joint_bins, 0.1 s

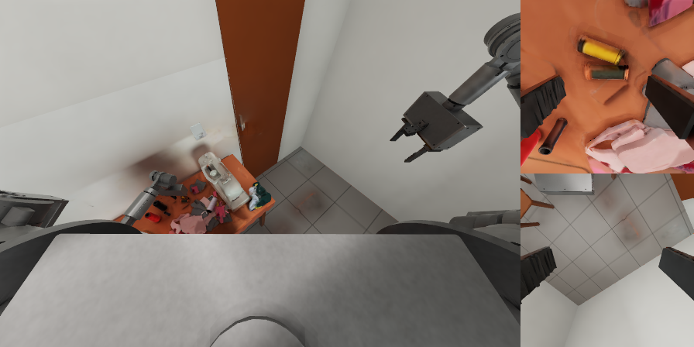R joints 13 22 14 -110 101 120 -28, 427 -526 633, -1 -1 -100, 100 0 -1, 96. L joints 77 73 -88 -72 -10 87 -14, 466 560 70, 0 0 -100, -1 -100 0, 75. Torso joints 340. Base. Camera 62 -1 1038, 53 0 -85, 0 -100 0

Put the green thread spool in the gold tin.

128 128 128 128 128 128 128 255 127 129 129 135 129 121 129 201 128 128 128 128
